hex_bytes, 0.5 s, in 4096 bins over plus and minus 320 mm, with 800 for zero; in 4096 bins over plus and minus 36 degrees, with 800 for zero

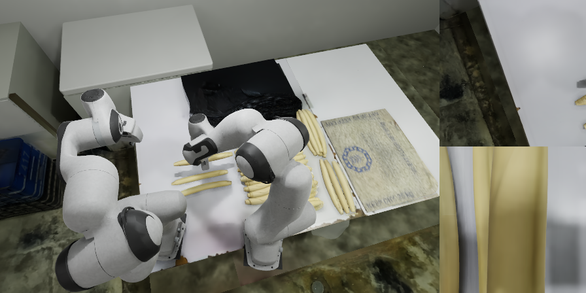R -58 1095 501, 6 98 -19, -19 20 96, 29. L -390 872 472, -3 100 -4, 99 3 -10, 78. Camera 1209, 2 89 46, 100 -2 0

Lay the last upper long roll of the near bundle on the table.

83F84992F7FB7FA7CDA29800800800800800800013
